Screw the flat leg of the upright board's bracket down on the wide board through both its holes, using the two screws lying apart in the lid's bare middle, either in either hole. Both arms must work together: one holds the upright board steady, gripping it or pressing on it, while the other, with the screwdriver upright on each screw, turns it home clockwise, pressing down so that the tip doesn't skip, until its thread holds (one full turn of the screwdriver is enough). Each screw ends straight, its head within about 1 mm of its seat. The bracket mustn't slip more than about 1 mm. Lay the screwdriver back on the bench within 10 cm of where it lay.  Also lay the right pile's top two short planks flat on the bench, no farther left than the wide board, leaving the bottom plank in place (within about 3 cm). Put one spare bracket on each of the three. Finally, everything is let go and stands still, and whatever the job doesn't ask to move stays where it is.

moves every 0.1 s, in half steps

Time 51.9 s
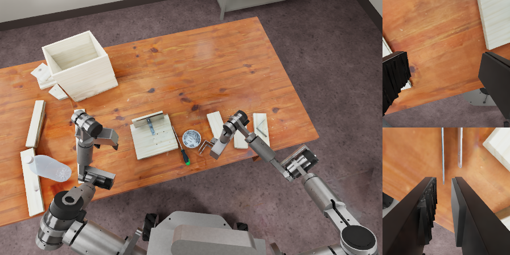C567 R538789336499600500559501581015e596722296 L408758333500600499600500491072e397741297

R494526503
R498524498
R500516498
R500510500
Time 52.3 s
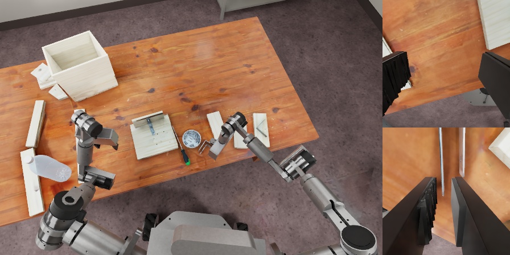C567 R537793337499600500560501580015e595723295 L408758333500600499600500491072e397741297

R500504500500500500495
R500500498500500500495
R500500500500500500495
R500500500498500500495
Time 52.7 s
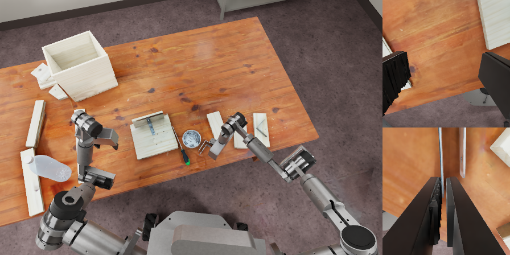C567 R537793337499600500560501580005e595723295 L408758333500600499600500491072e397741297

R500500500500500500496
hold
hold
hold
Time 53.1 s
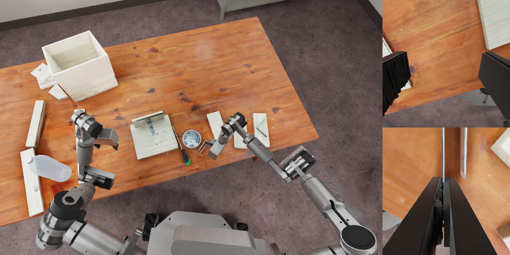C567 R537793337499600500560501580001e595723295 L408758333500600499600500491072e397741297

hold
R500500500500500500505
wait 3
R504470504500496500500
R507440505500492500500
R529444527500466500500
R547454548500440500500
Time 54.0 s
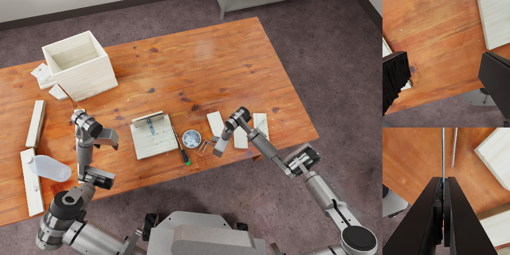C567 R541784340499600499542501591002e598719299 L408758333500600499600500491072e397741297

R564476558500434500500
R571492565502430500500
R572498563500430500500
R572500563500432500500
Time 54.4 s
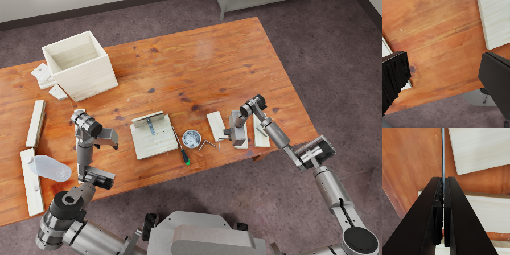C567 R556782353499600499488501599002e606711305 L408758333500600499600500491072e397741297

R571498565502430500500
R572500563500430498500
R568506558500438498500
R562510554500442500500
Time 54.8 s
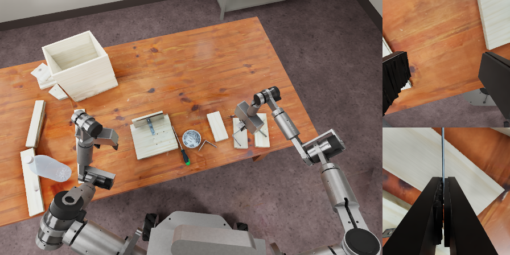C567 R571784367500600499439501579002e609705308 L408758333500600499600500491072e397741297

R535524531500466500500
R513540509498492500500
R502532500
R500518500
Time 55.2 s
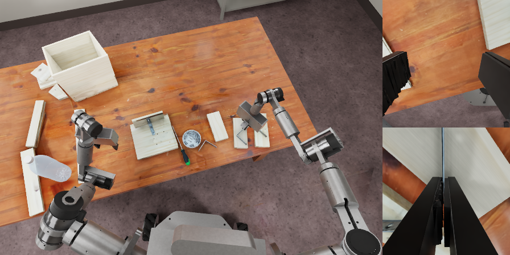C567 R574789370500600499432501573002e607703308 L408758333500600499600500491072e397741297

R500510500
hold
hold
hold
R500500500500500500514
